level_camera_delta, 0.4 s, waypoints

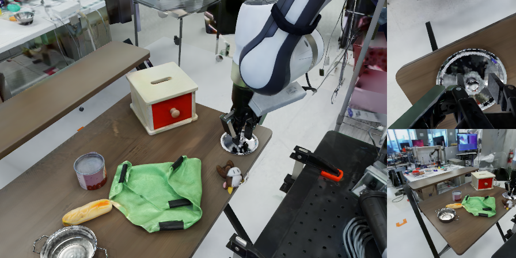R 123 585 663, -1 100 -2, -83 -2 -56, 36. Camera 610, 0 64 77, 100 0 0

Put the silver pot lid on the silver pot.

R497511509504500500499
